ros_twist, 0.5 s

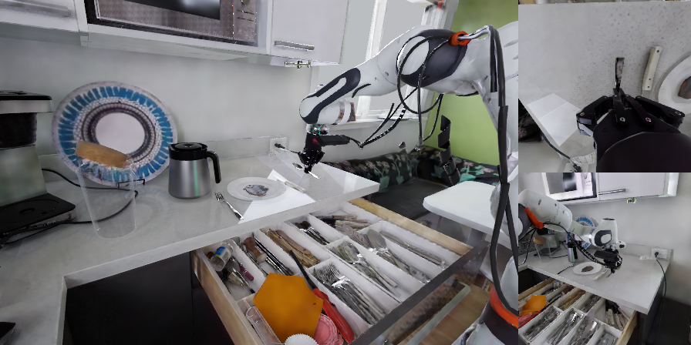R 738 -164 54, 12 4 -99, -2 100 4, 9. Camera -35 529 382, 82 -48 -32, -49 -87 4

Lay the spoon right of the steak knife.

twist: {linear: {x: 0.007, y: 0.035, z: -0.046}, angular: {x: -0.01, y: -0.01, z: 0.02}}
gripper: {position: 0.000}
